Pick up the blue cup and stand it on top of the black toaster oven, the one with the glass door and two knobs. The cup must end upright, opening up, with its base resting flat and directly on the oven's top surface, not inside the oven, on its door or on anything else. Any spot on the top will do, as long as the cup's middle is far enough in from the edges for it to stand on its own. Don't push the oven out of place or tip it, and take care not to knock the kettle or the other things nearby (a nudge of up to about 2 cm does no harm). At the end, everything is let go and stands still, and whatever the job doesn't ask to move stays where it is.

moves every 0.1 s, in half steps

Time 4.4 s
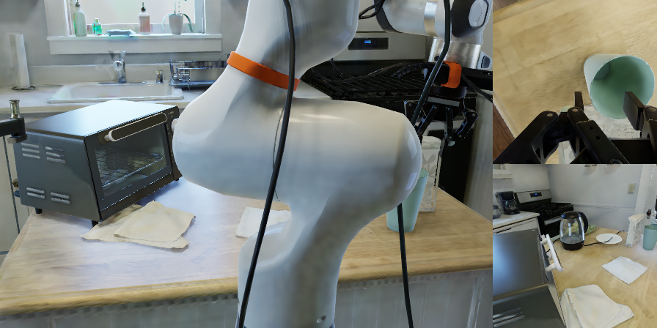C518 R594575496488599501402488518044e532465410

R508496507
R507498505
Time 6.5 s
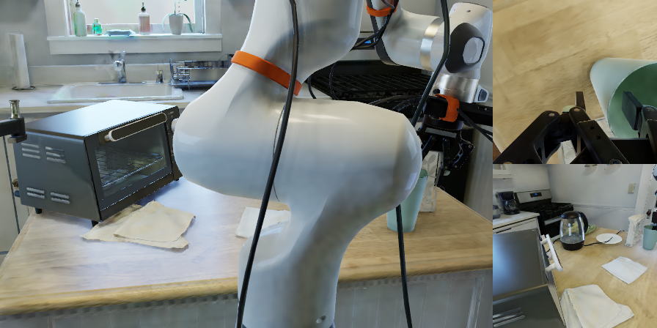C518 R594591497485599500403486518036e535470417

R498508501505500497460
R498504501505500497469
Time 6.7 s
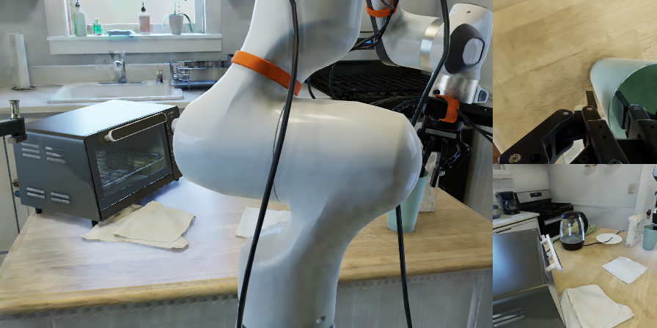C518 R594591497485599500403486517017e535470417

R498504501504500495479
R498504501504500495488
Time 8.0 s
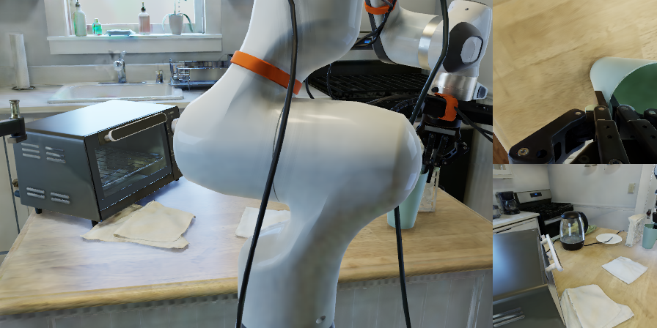C518 R594588498487599503402487517003e534468415

R449368468
R426352458
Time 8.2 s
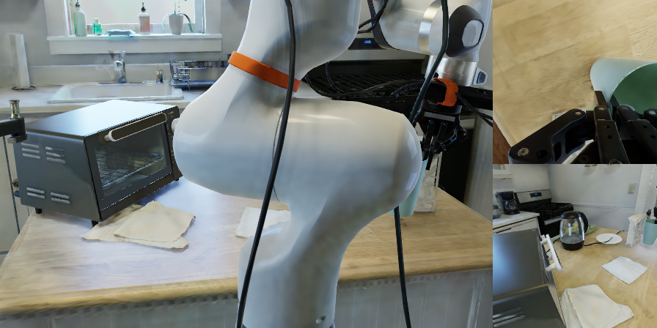C518 R593582498487599504402487516003e533466412

R432386461
R450428465494502501497
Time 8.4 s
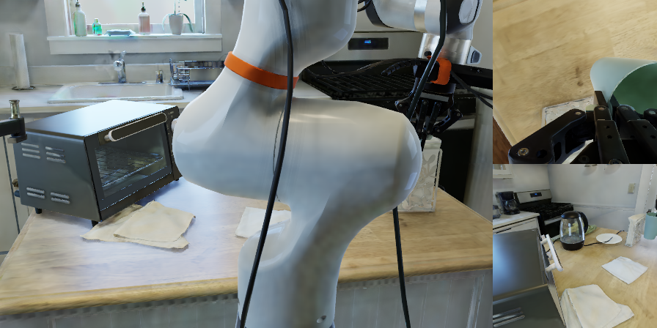C518 R587571497487599505402487515003e529462404

R473468471494504501497
R489492474491504500497
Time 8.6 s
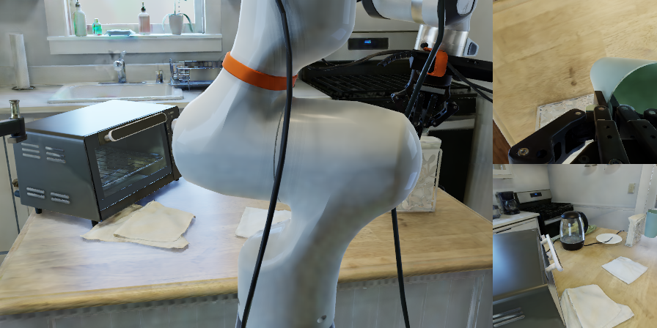C518 R585568496487599506402486515003e528461402

R494498480491504500497
R499496485493504499497
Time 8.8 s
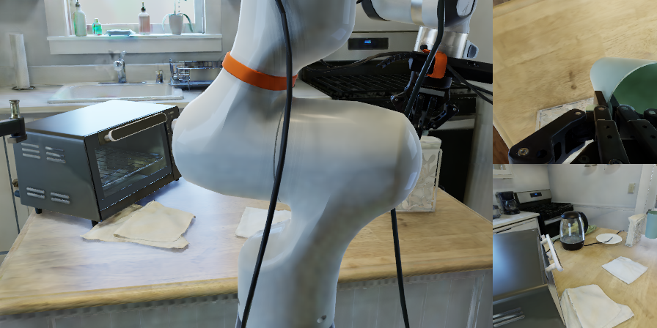C518 R585569494487599504402486515003e528461402

R499492489494504501497
R499490494
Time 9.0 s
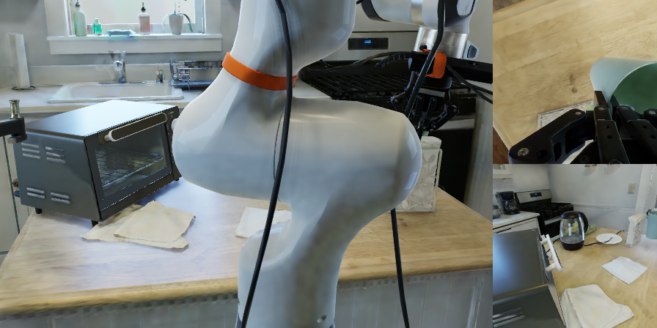C518 R585569493487599503402486517003e528461402

R499490498
R501490502
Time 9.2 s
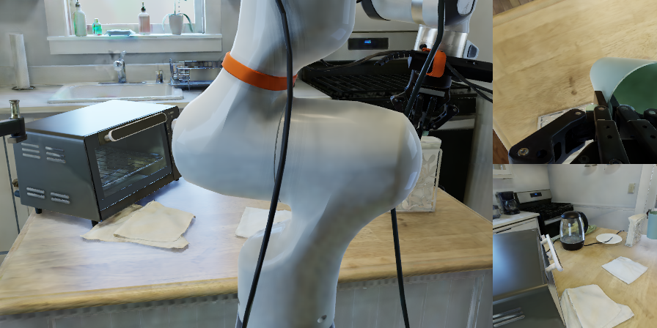C518 R584569493486599502402486517003e528461401

R502492504
R502496504
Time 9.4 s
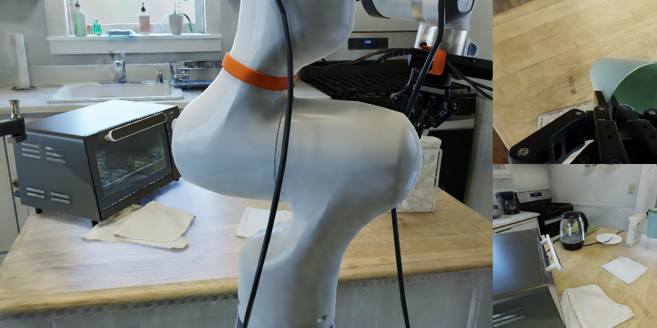C518 R584568493487599502402486517003e527460401

hold
hold
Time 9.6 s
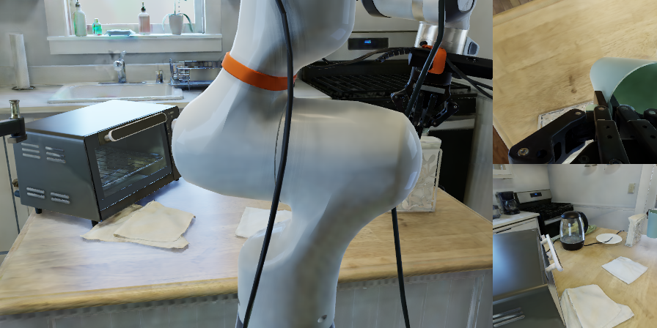C518 R584568493486599502402486517003e527460401

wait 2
R483484502
R463464504
R430438510
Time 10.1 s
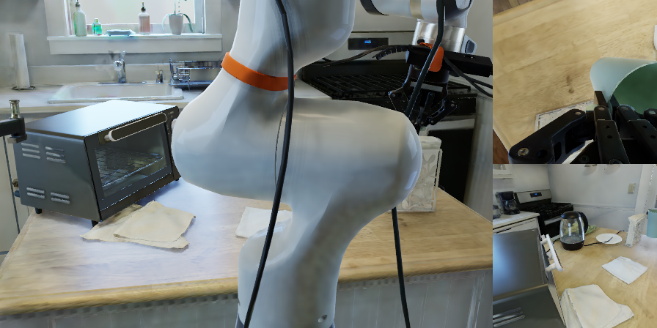C518 R582566494486599501403486518003e527460400

R403416513
R381408515
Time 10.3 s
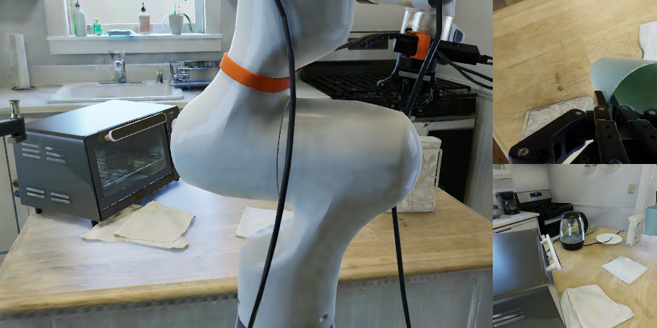C518 R575560495486599501403486517003e524459398

R371408517
R380424514
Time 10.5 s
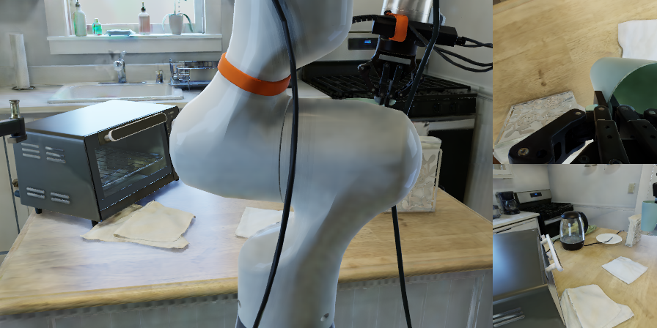C518 R566553498486599502402486517003e522457394

R394442509
R406456507
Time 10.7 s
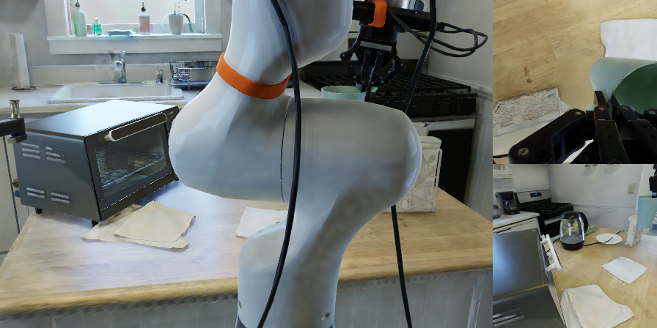C518 R557548499486599502402486517003e520457391

R437476502
R438480503
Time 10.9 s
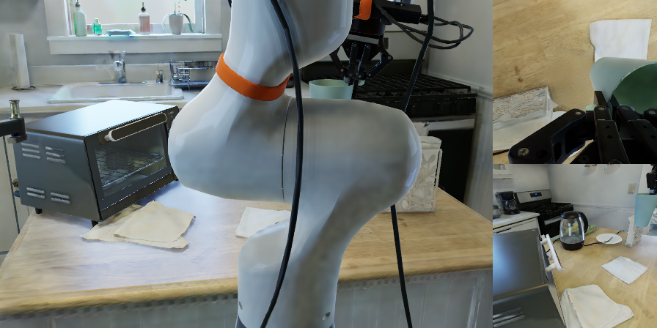C518 R552545500486599502402486517003e519456389

R433480506
R419476509
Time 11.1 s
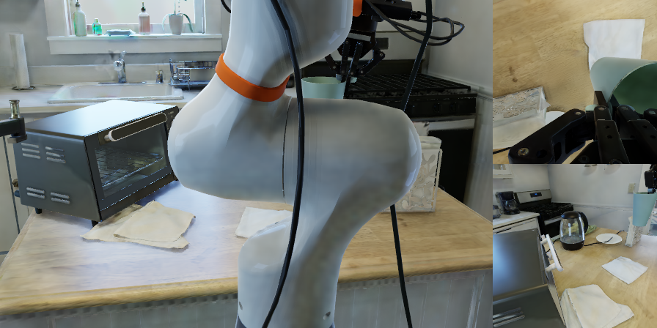C518 R548544501486599502403486517003e518456388

R434480508
R430476510
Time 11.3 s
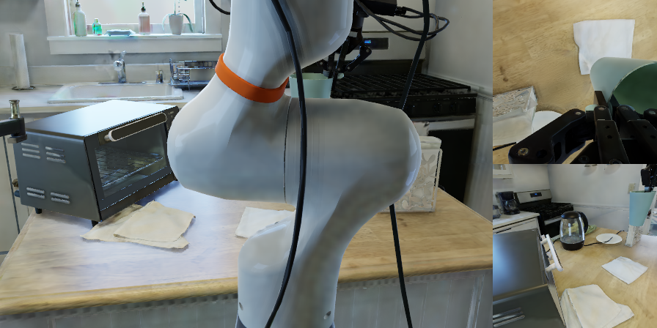C518 R542542502486599502402486517003e517456388

R427476512
R418472516
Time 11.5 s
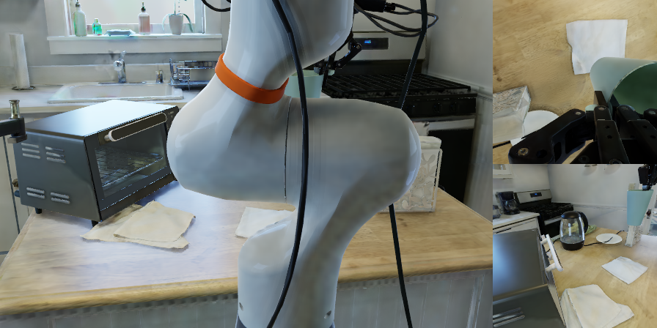C518 R537540502487599502402487517003e516456387

R435478514
R432478516
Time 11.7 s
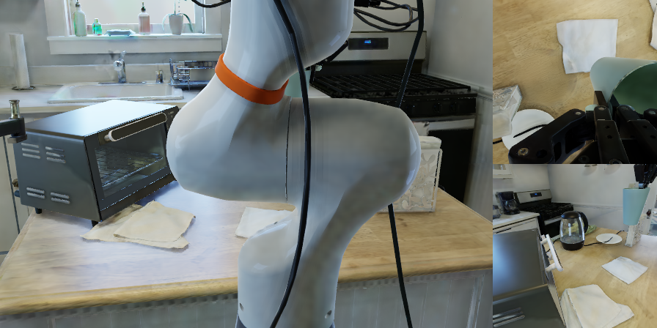C518 R531538504487599502402487517003e515456387

R428478518
R416476522
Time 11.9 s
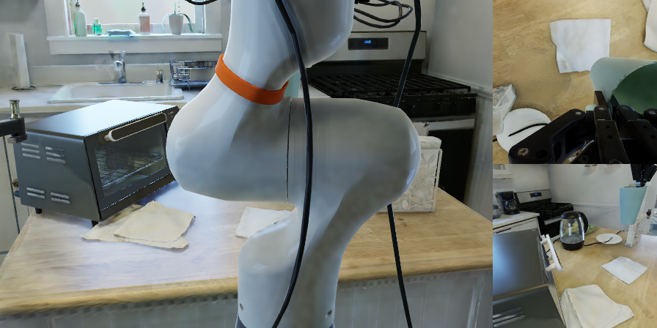C518 R526537505487599502402487517003e515456387

R432482518
R429482520
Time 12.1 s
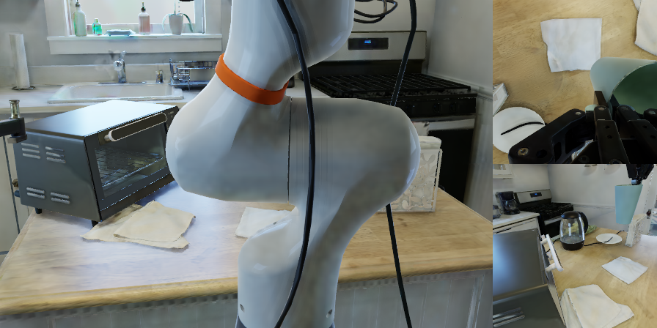C518 R520535506487599502402487517003e514456387

R425484522
R414482525
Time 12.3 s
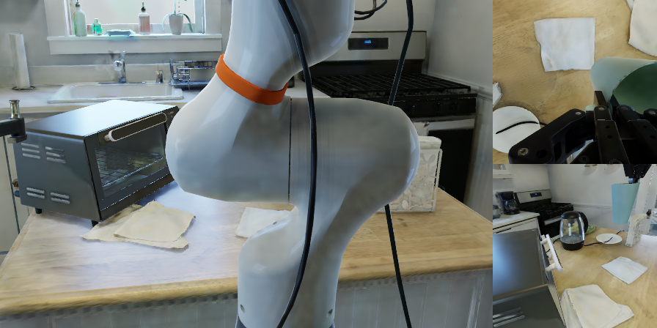C518 R516534507488599502402487517003e513456387

R431488523
R425490526
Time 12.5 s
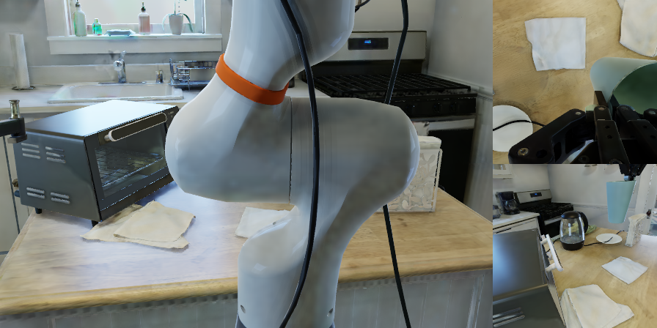C518 R510532508488599503402488517003e513456387

R423492530
R411492534
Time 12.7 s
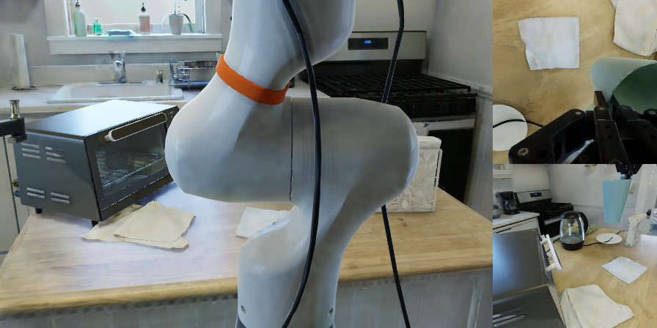C518 R505531509488599503402488517003e512456388

R428496531
R424498531
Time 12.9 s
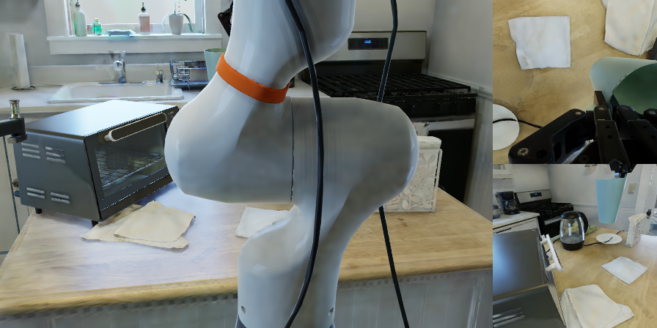C518 R499530510488599503402488517003e511456389

R422498532
R410496534
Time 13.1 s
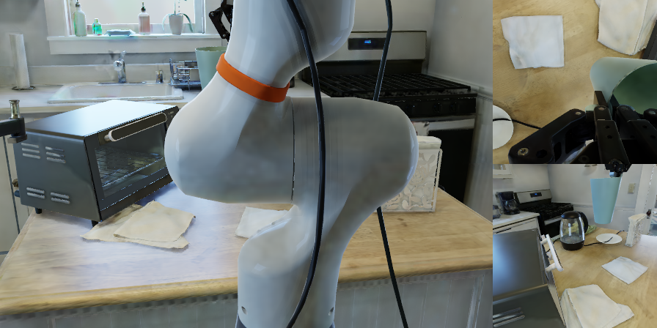C518 R494529511488599503402488517003e511456390

R427498530
R424498531
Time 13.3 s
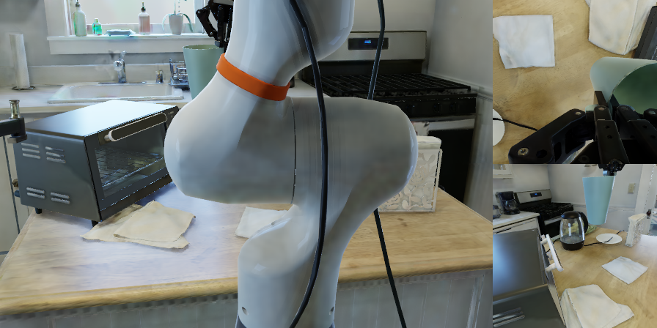C518 R488529513488599503402487517003e510457392

R421498531
R410498534
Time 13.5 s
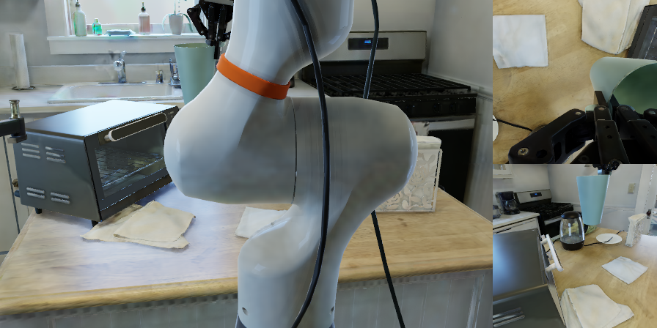C518 R483528514487599503402487517003e509457394

R427500530
R424502531
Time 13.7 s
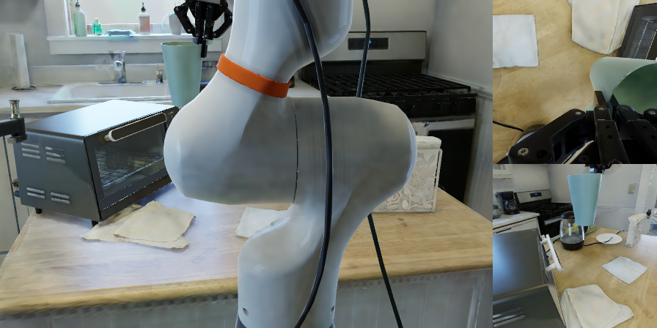C518 R476527515487599503402487517003e508458396

R421502531
R411502534
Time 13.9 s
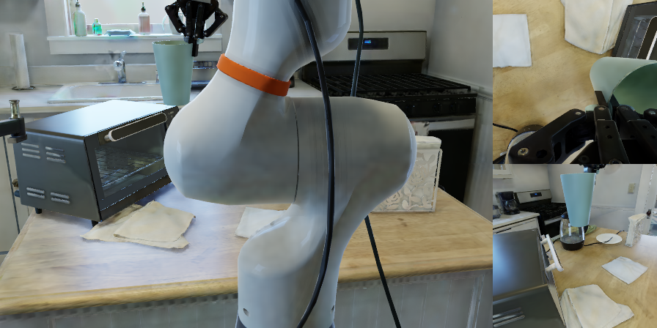C518 R473527516487599503402487517003e508458397

R429504529
R425506529
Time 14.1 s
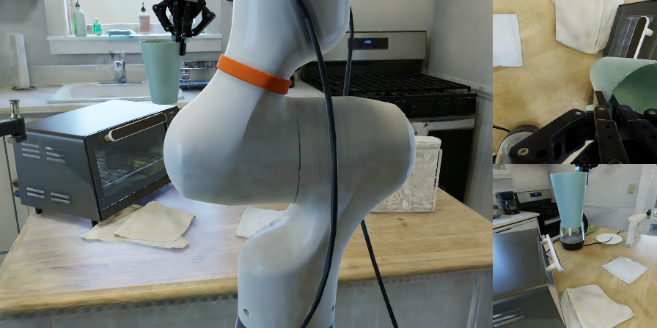C518 R465526517487599503402487517003e506459400

R421506531
R409504530
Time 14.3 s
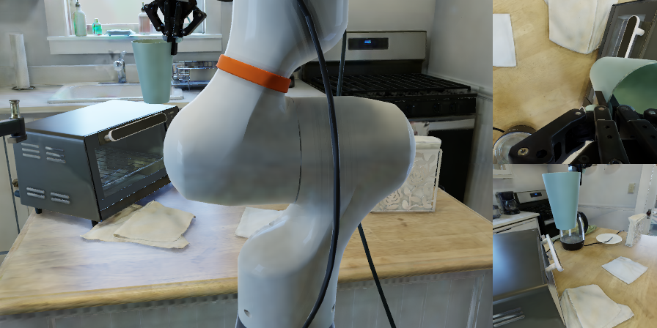C518 R462526518487599503402487518003e506460402

R426506528
R422508528
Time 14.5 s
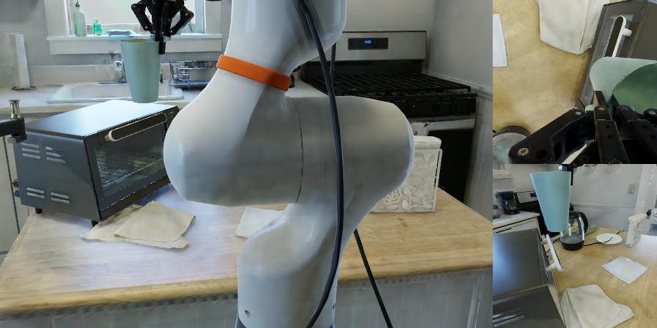C518 R454526519487599503402487517003e504461405

R418510530
R408510531
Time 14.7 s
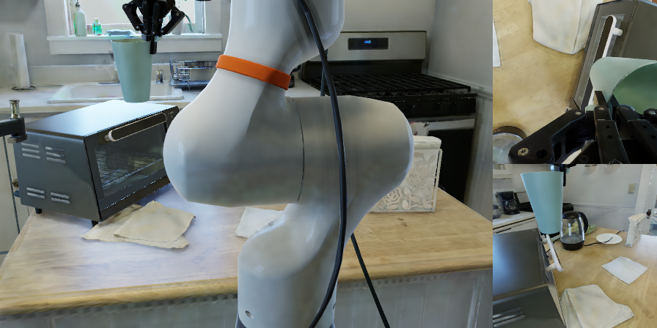C518 R449526520487599503402487518003e502462408

R426510528
R422514528
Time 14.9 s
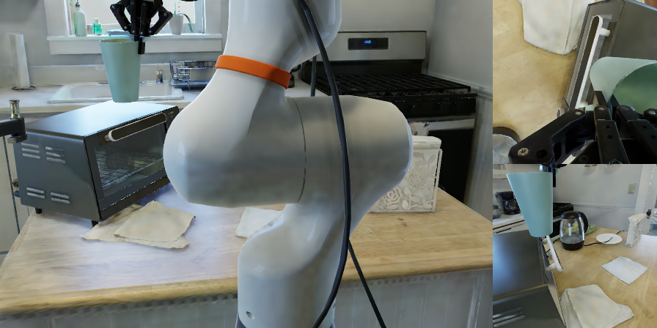C518 R443526521487599503402487517003e501464410

R418518530
R408522531
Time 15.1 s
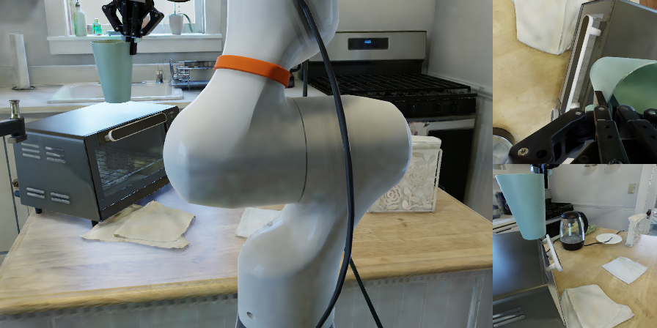C518 R438527522488599503402487518003e499465413

R424520527
R428532527
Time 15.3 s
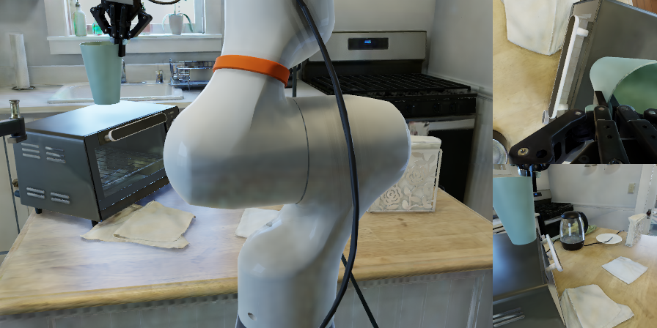C518 R432528523488599503402487517003e497468416

R436538525
R441540525
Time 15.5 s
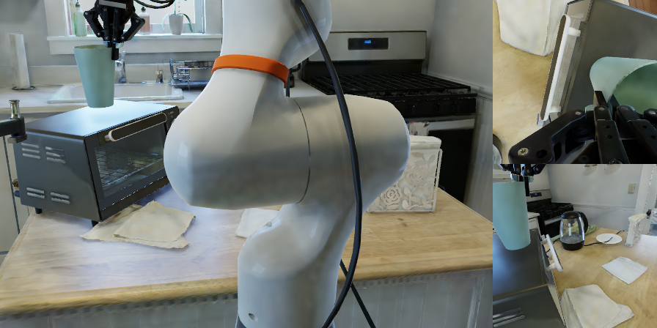C518 R428530524488599503402488518003e495469418

R444540523
R450534522
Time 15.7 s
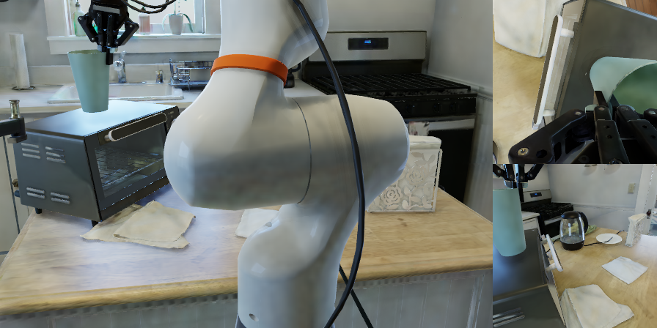C518 R425533525488599502402488518003e493471420

R463526520
R474524519
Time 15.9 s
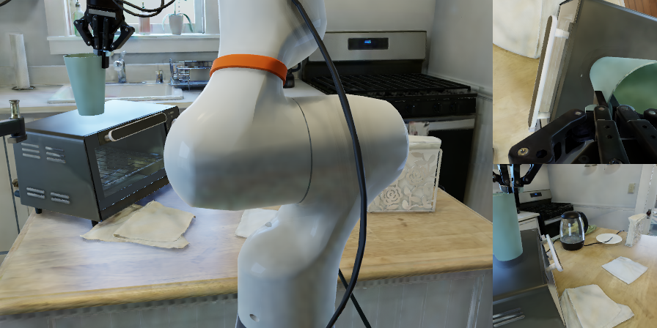C518 R423534525488599502402488518003e493472421

R482526517
R486528516
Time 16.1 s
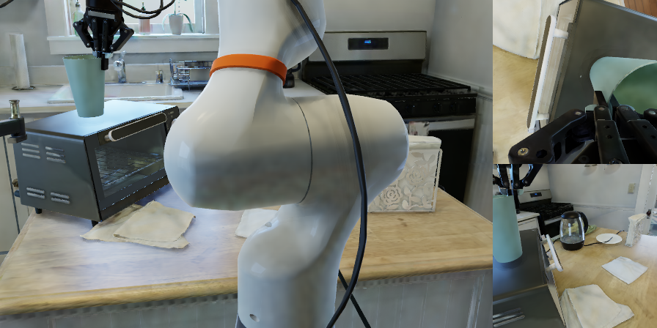C518 R423535525489599501402488518003e492473422

R486530516
R486532516
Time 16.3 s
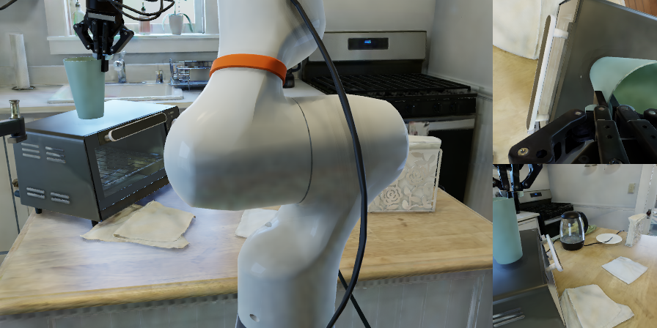C518 R423536525489599501402489518003e492473422

R487534514
R488532511
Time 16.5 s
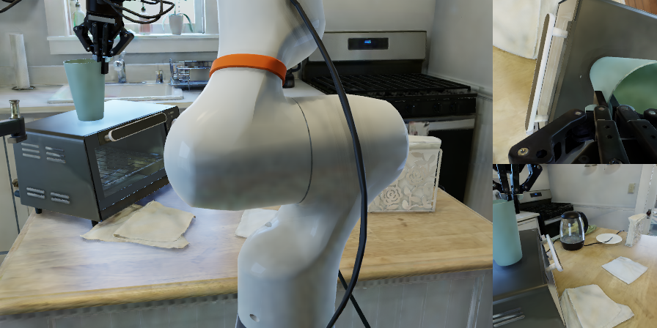C518 R422538526488599501402488518003e492473423

R488526511
R490520510
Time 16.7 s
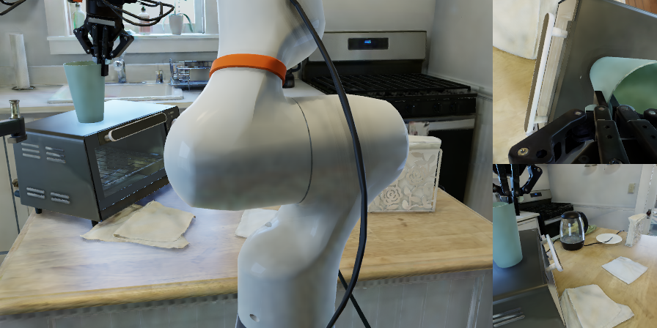C518 R422538526488599501402488518003e492473423

R490516510
R490516510
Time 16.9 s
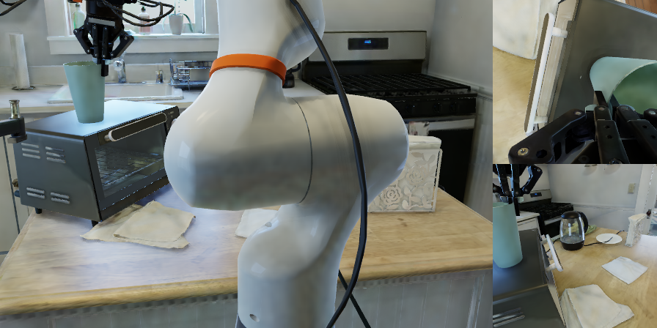C518 R422539526488599501402488518003e492474423

R490516510
R492514506
